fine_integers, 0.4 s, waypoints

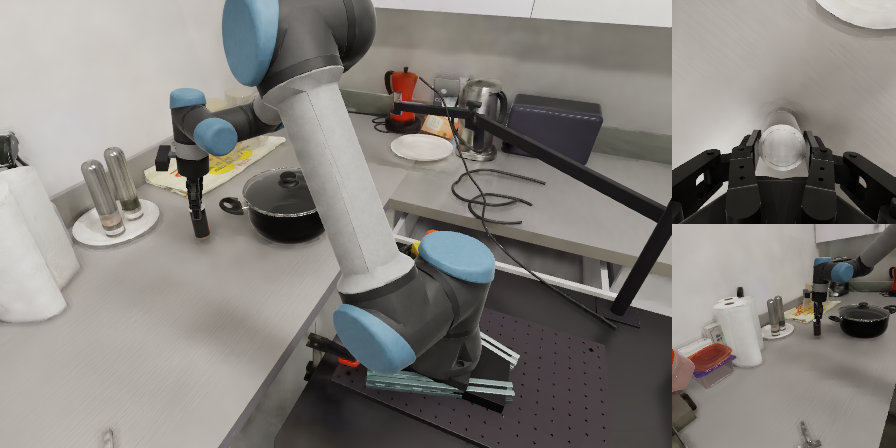R 129 666 95, -7 9 -99, 79 61 0, 38. Camera -521 -38 675, 74 35 -58, 43 -91 0
12889,66582,9450,-13315,-27271,-781,3787

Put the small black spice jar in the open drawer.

11084,67024,25727,-15031,-25868,-2301,0
